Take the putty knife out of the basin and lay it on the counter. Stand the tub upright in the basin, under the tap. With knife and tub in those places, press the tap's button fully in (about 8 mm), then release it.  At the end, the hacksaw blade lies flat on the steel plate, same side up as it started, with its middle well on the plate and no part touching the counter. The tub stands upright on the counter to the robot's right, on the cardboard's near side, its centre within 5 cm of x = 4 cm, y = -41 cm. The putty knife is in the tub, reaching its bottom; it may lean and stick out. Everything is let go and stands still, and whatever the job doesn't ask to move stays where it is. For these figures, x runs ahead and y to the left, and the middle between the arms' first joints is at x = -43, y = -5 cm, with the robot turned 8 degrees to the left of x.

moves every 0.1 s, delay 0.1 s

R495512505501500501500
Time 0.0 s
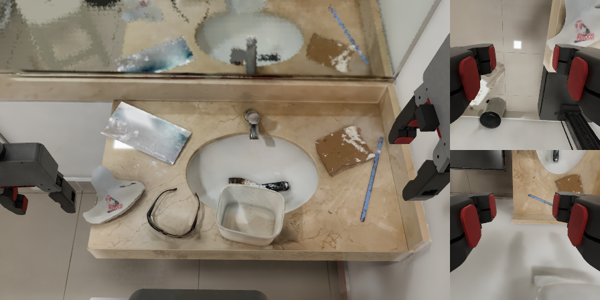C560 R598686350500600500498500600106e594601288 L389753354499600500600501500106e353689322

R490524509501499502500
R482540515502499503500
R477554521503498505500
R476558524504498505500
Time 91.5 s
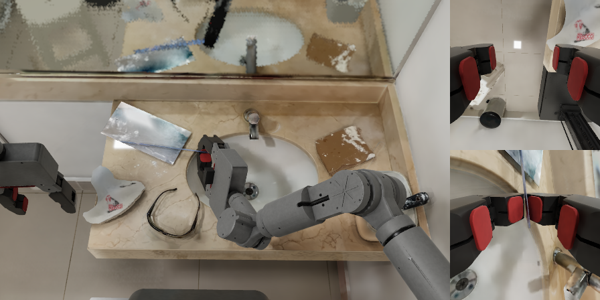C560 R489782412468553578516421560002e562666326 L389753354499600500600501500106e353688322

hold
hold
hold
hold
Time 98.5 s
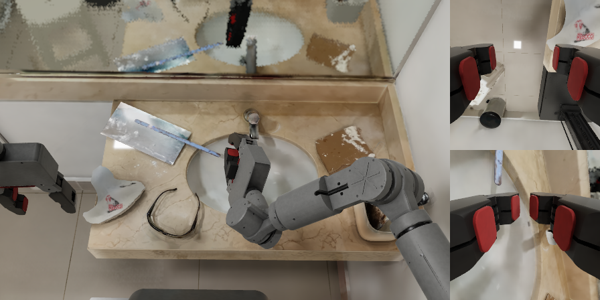C560 R512777414486557581526423559058e568660329 L389753354499600500600501500106e353688322

R493499505500500500495
R492500504
R492501504500500500512
R491501504
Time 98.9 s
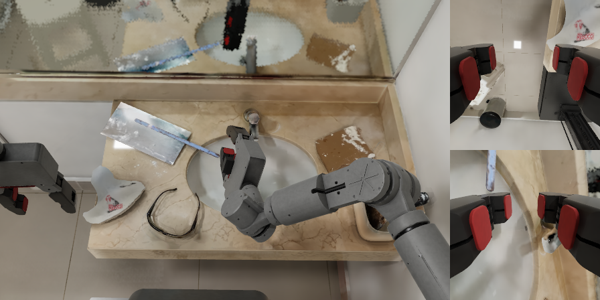C560 R509777416486557581527423558053e567660329 L389753354499600500600501500106e353688322

R490500504
R490500503500500500515
R491501503e501508502
R491500504e502508502
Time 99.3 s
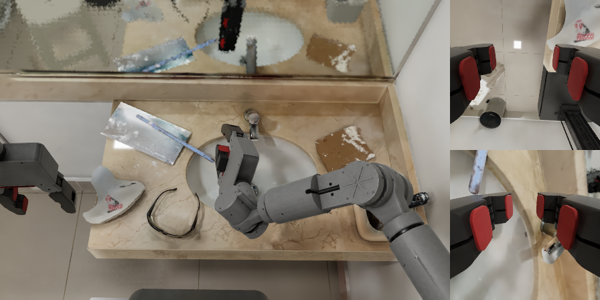C560 R504777417486557581527423559036e565662328 L389753354499600500600501500106e353688322

R490500503499500500507
R491501504
R491501504
R493500502500500500510
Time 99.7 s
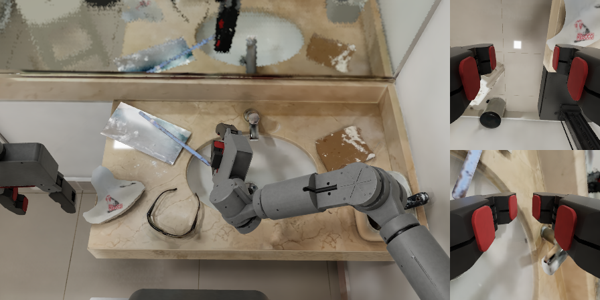C560 R501777420486557581527424559052e565665328 L389753354499600500600501500106e353688322

R495500502500500500508
R497501501
R499501500500500500507
R500500499500499500510
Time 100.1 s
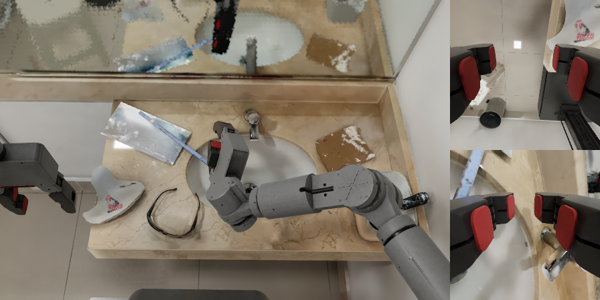C560 R499777420486557581527424559056e564665328 L389753354499600500600501500106e353688322

hold
hold
R500500500500500500513
hold
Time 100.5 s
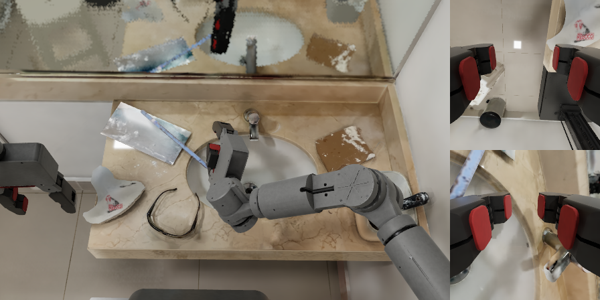C560 R499777420485558580527424559046e564665328 L389753354499600500600501500106e353688322

hold
R500500500500500500513
hold
R500500500500500500505
